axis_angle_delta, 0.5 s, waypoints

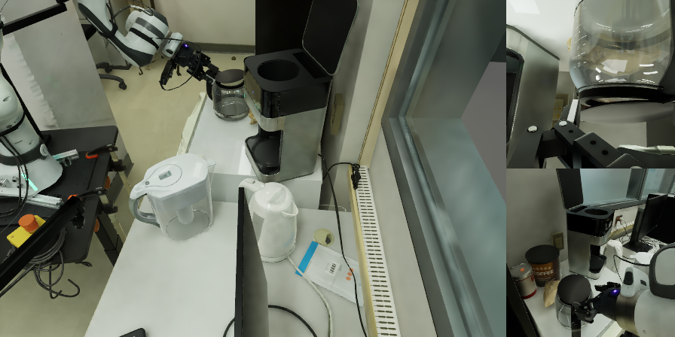R 598 308 299, 80 -16 -58, 16 99 -5, 88. Camera 626 -846 967, 7 70 -71, 100 -10 0

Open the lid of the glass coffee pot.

position: -0.6 0.4 -0.8; rotation: 0.05 1.00 0.00 0.9; gripper: 8.8
